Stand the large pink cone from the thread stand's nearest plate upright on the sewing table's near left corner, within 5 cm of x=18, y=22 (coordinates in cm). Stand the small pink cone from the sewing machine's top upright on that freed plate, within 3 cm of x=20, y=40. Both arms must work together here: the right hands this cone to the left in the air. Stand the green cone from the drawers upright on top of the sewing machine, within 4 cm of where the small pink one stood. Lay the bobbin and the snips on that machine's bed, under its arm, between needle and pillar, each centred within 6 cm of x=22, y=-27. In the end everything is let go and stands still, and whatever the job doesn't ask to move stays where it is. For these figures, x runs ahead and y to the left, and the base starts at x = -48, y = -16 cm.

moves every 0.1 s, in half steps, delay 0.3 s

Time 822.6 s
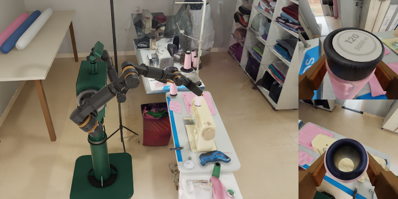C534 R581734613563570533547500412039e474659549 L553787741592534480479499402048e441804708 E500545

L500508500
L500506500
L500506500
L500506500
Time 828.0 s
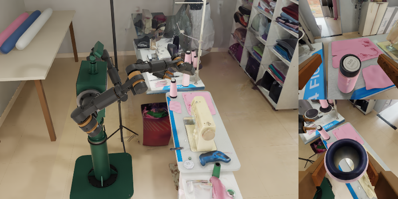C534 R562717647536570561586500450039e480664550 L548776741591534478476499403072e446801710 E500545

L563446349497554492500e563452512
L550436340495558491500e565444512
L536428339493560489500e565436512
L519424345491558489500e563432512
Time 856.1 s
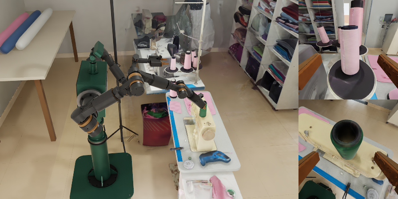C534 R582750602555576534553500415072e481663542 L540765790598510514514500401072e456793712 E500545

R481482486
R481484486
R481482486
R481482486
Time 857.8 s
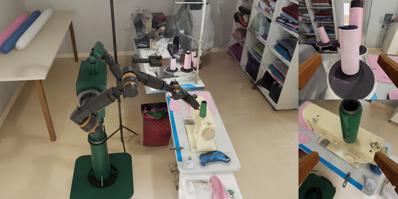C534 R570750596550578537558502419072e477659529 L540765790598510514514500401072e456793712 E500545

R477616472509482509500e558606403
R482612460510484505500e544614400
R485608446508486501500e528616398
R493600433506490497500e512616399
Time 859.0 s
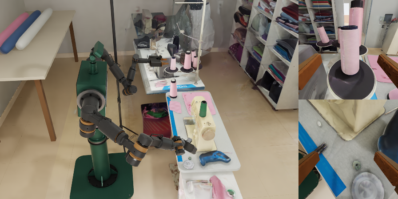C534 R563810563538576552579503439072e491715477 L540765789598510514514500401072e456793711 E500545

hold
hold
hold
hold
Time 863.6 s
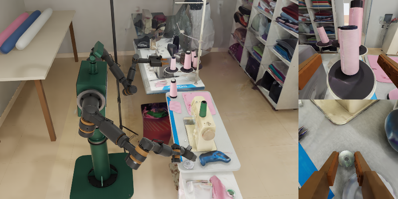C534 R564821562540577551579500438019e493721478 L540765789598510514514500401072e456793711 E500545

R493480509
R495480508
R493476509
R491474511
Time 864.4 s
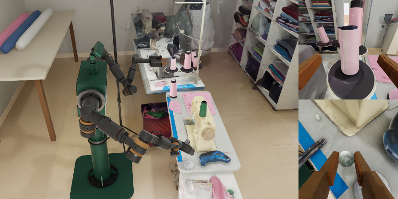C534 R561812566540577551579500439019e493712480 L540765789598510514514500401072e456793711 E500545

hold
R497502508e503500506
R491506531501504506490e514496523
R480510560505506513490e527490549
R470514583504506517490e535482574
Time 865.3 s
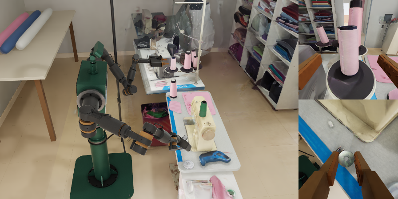C534 R556814579534579551574510434019e498707493 L540765789599510514514500401072e456793711 E500545

R460520578489524513490e502452659
R474516562485526507490e486450665
R492506545484528496490e465450669
R507492535485528488490e448454664
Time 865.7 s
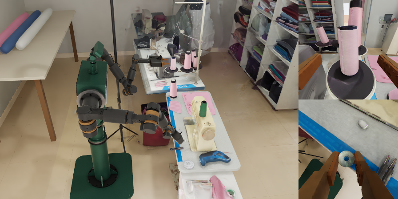C534 R547819599530586542560518422019e503699522 L540765789599510514514500401072e456793711 E500545

R522480526488528483490e435462652
R534468521490528479490e428470636
R538458520494524475490e426480617
R536452518498520476490e430486596
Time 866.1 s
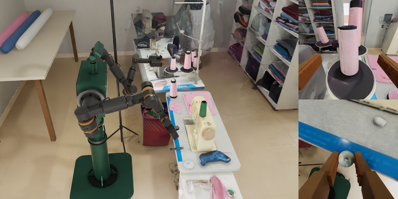C534 R546820608540588526540509409019e495689556 L540765789599510514514500401072e456793711 E500545

R533454515500516478490e438492574
R527462513500510482490e453498554
R515476510499504490490e473498529
R506490505e491500511
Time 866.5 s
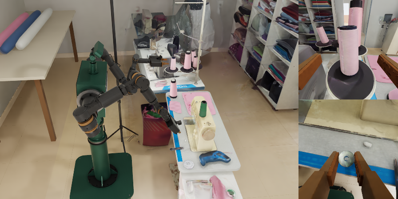C534 R553811611558580515523502403019e481685579 L540765789599510514514500401072e456793711 E500545

hold
hold
hold
hold
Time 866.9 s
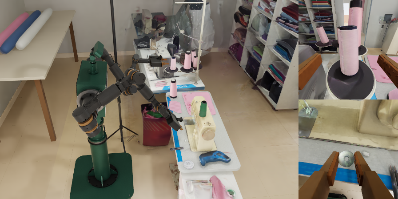C534 R556807613563577513519500402019e475685585 L540765789599510514514500401072e456793711 E500545

R510506505500502500490
R517512510
R515514510
R517514510500502500490
R521514510500504500490
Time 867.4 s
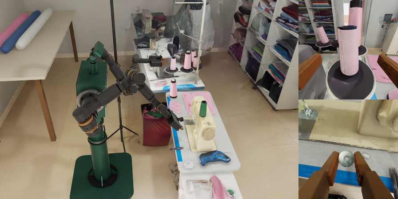C534 R558807613564576512519500402019e476686586 L540765789599510514514500401072e456793711 E500545

R521514512
R519514510500502500490
R519516512500504500490
R521516512
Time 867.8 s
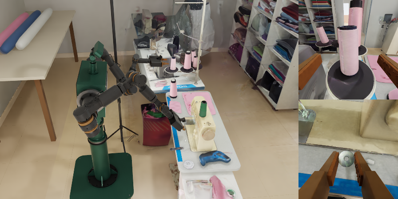C534 R562810616564576511517500401019e477691588 L540765789599510514514500401072e456793711 E500545

R521514512500502500490
R519514510
R519514512500502500490
R519514512500504500490
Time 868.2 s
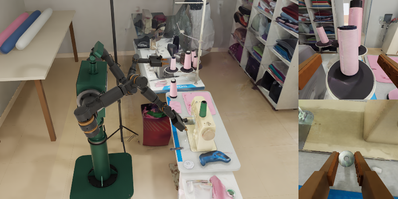C534 R566813618564576510515500401019e478696590 L540765789599510514514500401072e456793711 E500545

R519514510
R517514510
R512510505500502500490
R510508503
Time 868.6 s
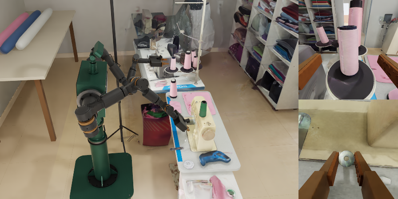C534 R571816620564576508513500401019e479701591 L540765789599510514514500401072e456793711 E500545

R512508505
R512510505
R512510503500502500490
R510508503
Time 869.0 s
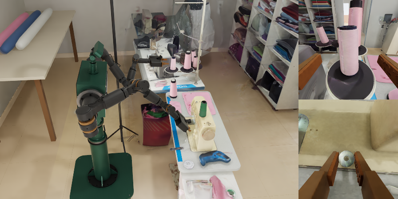C534 R573818621564576508512500401019e480706592 L540765789599510514514500401072e456793711 E500545

R508506505
R508506505
R508506503
R506506501
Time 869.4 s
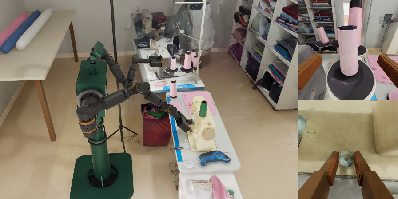C534 R576819622564576507511500401019e481709592 L540765789599510514514500401072e456793711 E500545

R506506501500502500490
R504504500
R504504500
R504504502
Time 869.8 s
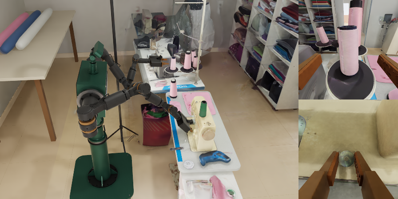C534 R577821623564576507511500401019e481711592 L540765789599510514514500401072e456793711 E500545

R504504502
R504504500
R504504500
R504502500
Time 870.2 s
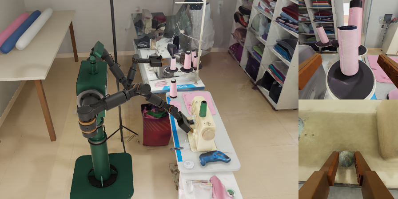C534 R578821623564576507510500401019e481713592 L540765789599510514514500401072e456793711 E500545

R504504500
R504504500
R502504500
R502504500500502500490
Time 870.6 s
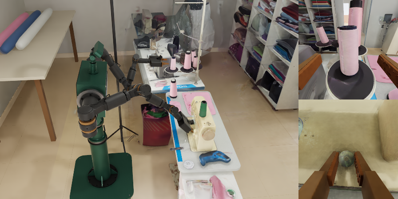C534 R578822624564576507510500401019e482714592 L540765789599510514514500401072e456793711 E500545

R504502500
R504502500
hold
hold
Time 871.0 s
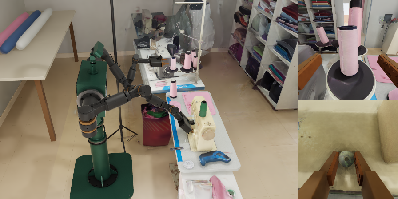C534 R579823623564576506509500400019e482715592 L540765789599510514514500401072e456793711 E500545

hold
hold
R500500502500500500514
R500500500500500500514
R500500500500500500509
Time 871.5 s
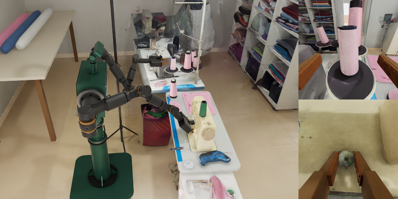C534 R580823624564576506509500400019e482716592 L540765789599510514514500401072e456793711 E500545

R498500500
R490492497
R482484494
R480480494
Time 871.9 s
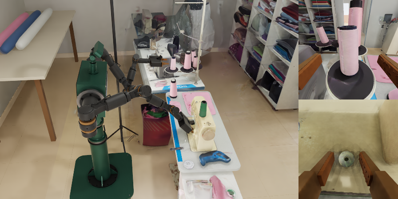C534 R580823623564576506509500400032e482715592 L540765789599510514514500401072e456793711 E500545

R478482494
R478482494
R478482494
R488488497
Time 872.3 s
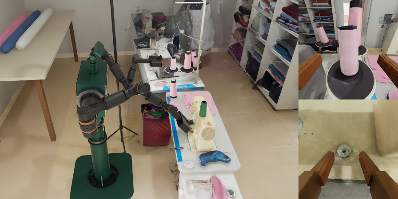C534 R576820622564577506509500400032e480711592 L540765789599510514514500401072e456793711 E500545

R488488495
R480486494
R478482494
R486488497
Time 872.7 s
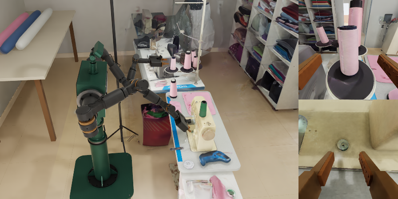C534 R572817621564577506509500400032e478705593 L540765789599510514514500401072e456793711 E500545

R496496500
hold
hold
hold
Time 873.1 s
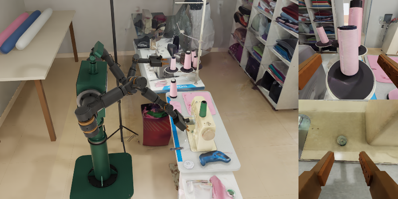C534 R569815620564577506509500400032e476701593 L540765789599510514514500401072e456793711 E500545

R499500488e500498500
R496502457496502498500e500490496
R490506421490502495500e503482490
R476506397488500495500e504472482
R457506385492498497500e504464478
R435508387494496501500e502460476
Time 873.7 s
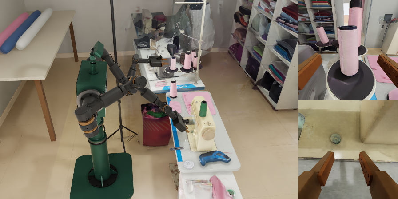C534 R568815614565576504509498400032e476699593 L540765789599510514514500401072e456793711 E500545

R416508397498492504500e500460476
R398506416501492508500e498458476
R390504437505492513500e496460476
R395500460509492513500e496466480
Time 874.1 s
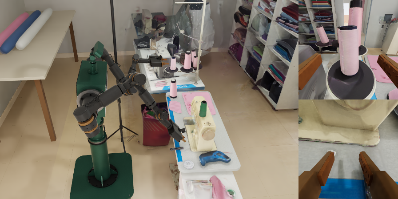C534 R558817591567575502512492401032e477692589 L540765789599510514514500401072e456793711 E500545

R414500475509496511500e498474484
R447500489505498507500e499484490
R478500496e498494496
R496500500
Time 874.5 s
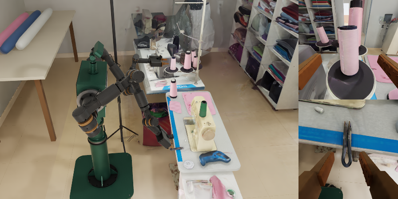C534 R536817580560579510519498402032e476685584 L540765789599510514514500401072e456793711 E500545

hold
hold
hold
R506506501500500500506
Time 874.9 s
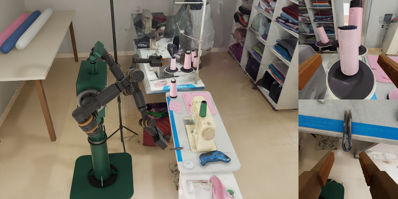C534 R531817579558580511519500402032e476684583 L540765789599510514514500401072e456793711 E500545

R512510501500500500506
R512512503
R510512503
R510512503500502502500
R510510501
R508508503
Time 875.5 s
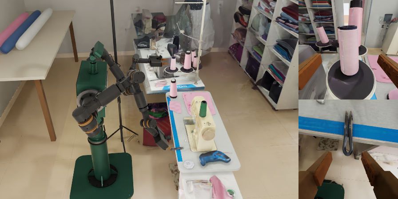C534 R534819579558580512520500402038e478685583 L540765789599510514514500401072e456793711 E500545

R506508501
R506508501
R504506500
R504506500
